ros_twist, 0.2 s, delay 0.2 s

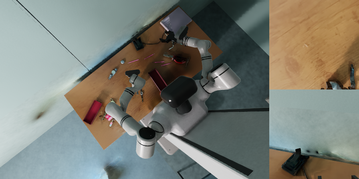R 425 -339 130, 79 19 -58, 25 -97 3, 64. L 262 67 12, 0 0 -100, -53 -85 0, 16. Camera 118 199 1213, 12 -10 -99, -63 -77 0

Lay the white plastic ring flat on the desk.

right_twist: {linear: {x: 0.000, y: 0.000, z: 0.000}, angular: {x: 0.00, y: 0.00, z: 0.00}}
right_gripper: {position: 0.064}
left_twist: {linear: {x: -0.023, y: -0.002, z: 0.067}, angular: {x: -0.01, y: 0.01, z: -0.04}}
left_gripper: {position: 0.031}
